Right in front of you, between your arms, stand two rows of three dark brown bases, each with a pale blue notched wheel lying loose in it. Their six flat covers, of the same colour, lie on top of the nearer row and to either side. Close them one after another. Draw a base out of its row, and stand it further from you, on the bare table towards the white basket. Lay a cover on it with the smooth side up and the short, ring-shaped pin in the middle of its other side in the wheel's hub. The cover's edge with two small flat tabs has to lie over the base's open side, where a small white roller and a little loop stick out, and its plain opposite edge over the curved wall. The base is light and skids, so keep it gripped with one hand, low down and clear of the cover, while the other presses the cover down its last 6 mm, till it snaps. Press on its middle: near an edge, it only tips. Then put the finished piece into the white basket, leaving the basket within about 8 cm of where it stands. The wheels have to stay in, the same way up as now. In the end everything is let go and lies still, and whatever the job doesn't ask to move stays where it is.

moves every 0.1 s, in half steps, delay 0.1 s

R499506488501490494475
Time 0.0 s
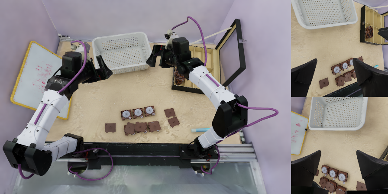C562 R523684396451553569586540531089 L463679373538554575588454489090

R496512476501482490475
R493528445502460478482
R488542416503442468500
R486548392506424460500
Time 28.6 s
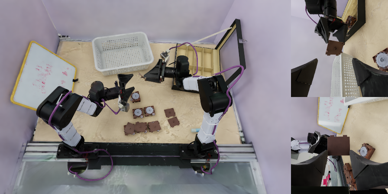C562 R513703385404518520525589538056 L497706376596504529507593465087

R518538462579460453490 L460578482387496487500
R518544462577456455490 L462578480387496487500
R518542462574448461490 L462574480387496485500
R520536464574442467490 L466568481389498485500
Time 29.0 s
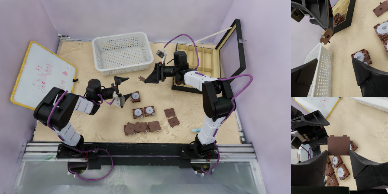C562 R514709382407534513532561572056 L492716373596512526512566426087

R520530464573434471490 L469568485393498486500
R518534462571432473490 L473570485397498486500
R518546460565432474490 L481572484411498487500
R518556456557434473490 L488570483425498489500
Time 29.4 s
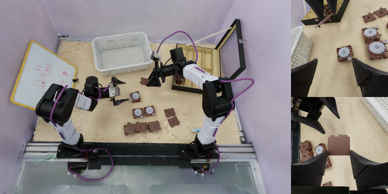C562 R516711381411546502514523596056 L488725371596517521516526405087

R516558459546442476490 L495564489447498491500
R513554467538452482490 L500556498467498493500
R511546473523466488490 L501536508484498494500
R508540479513478495490 L501522512494498495500
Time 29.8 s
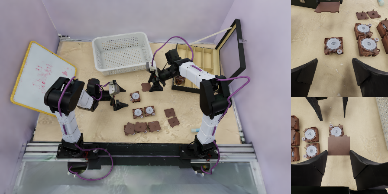C562 R518718378418557492490499600056 L488736368597520517517501401087

R506528482502488498490 L501504512
R504520482496494502490 L499496512
R502516480492496501490 L499496508
R502516478488498501490 L497498508
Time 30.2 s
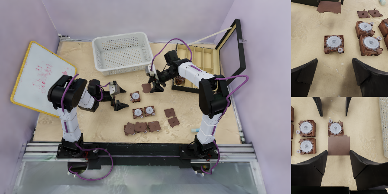C562 R518719379419559492486493599056 L488737369597519517517502401087

R502516478488498503490 L497498506
R502514478486500503490 L497500506
R502512478488500503490 L497500506
R500506480490500503490 L498502504
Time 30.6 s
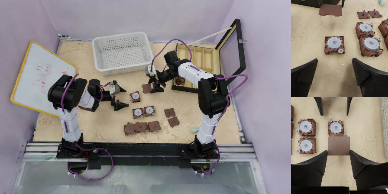C562 R519721378420559491485495599056 L489736369597518517517502401087

R497500486492500503490 L496502504
R497494492495500506490 L496500502
R496494496 L496500502
R496494498
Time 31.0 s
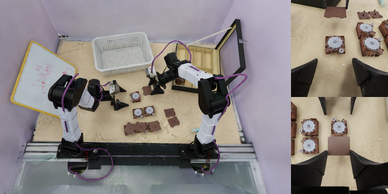C562 R519722376419558489485498599056 L488737370597518517517501402087

R498496500
R500496504
R500496504
R502498504
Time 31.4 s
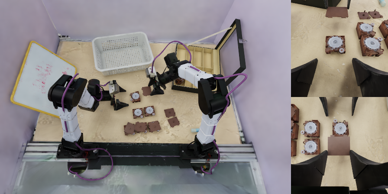C562 R518722376419557488485499599056 L488737370597518517517501402087

R502498504
R502498504
R502498504
R500498504
R500498504
R500498504
R502498504
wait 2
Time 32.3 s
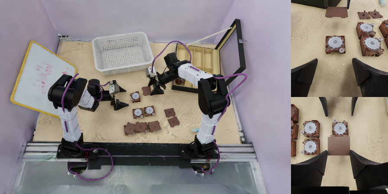C562 R518722376419557489485499599056 L488737370597518517517501402087

R490498501 L502502500
R482498500502498500490 L504502500
R460500500506498503490 L510504503500498500500
R438500498508494505490 L516506506
R420504494510494505490 L523508508500496500500
R414510498510494505490 L527512513500492500500
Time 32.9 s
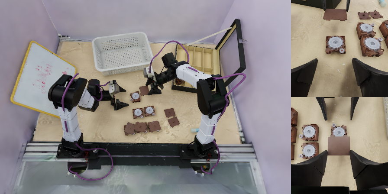C562 R511721375417555488483495598056 L488737370597517518518501402087

R432522501 L532510517500492500500
R449534505502500498490 L534506519502492500500
R473542507497502494490 L530502521504492500500
R487546507495504491490 L526502519504494500500
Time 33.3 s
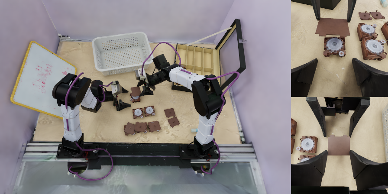C562 R503722374416553487480493598056 L492738370597518518518500402087

R493538507497504492490 L521504516502494500500
R495530508499502492490 L517504514
R495522506501502492490 L513504511
R495522506501502492490 L513502509
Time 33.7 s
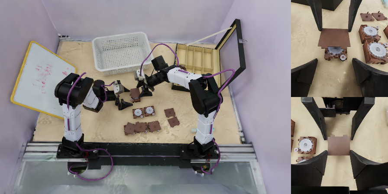C562 R502725374416553486481496598056 L494739371597518519519500402087

R495518506503502494490 L511502509
R495518506503502494490 L511502509
R495518506503500494490 L509502509
R496518504501500492490 L509502509
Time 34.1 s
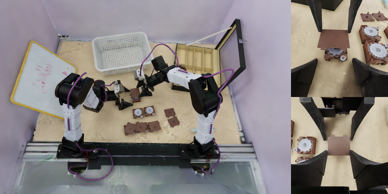C562 R502725375416553487481495598056 L494739371597517520520500402087

R498516502501500494490 L507502507
R498508504 L506500505
R497498506 L502498504
R499494506
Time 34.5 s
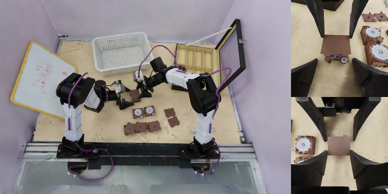C562 R502728374418556486481497598056 L495739372596518521521501402087

R497494506
R498494504
R498496502
hold
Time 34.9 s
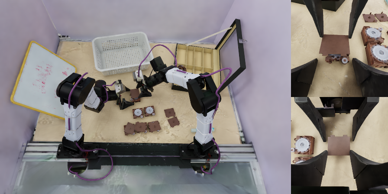C562 R502728375418556487481496598056 L495739372596518521521501402087

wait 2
R500506498498500500490
R502512496496500498490
R502520496494500497490
R503526494492500497490
R503526494492500495490
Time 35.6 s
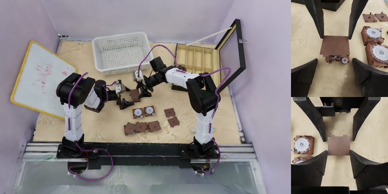C562 R502729375418556486481497598056 L495739372596518521521501402087

R503522494494500497490
R502516496
R502514496496500498490
R502512496
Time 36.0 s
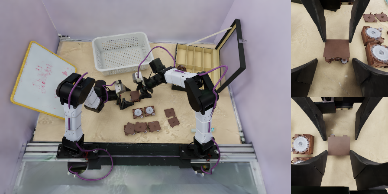C562 R502732375419557485481500598056 L495739372596518521521501402087

R502512496
R503512494
R503512494
R502502496498500500524
R500494498500500500524
R496486498504500502522 L500500498500500500460
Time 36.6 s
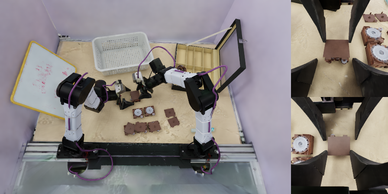C562 R502732375419557485481500598076 L495739372596518521521501402087

R492478499 L500500498500500500460
R484462500510500505500 L500500498500500500460
R478448502513502507500 L500500500500500500460
R475440506515502508500 L500500500500500500460
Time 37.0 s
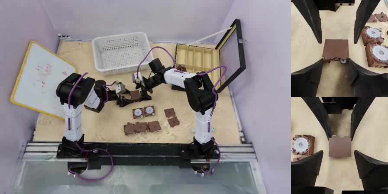C562 R501732374419557484480500598078 L495739372596518521521501402057

R477434510517504510500 L500500500500500500460
R487446511513504507500
R493458511510504505500
R497468508508504505460
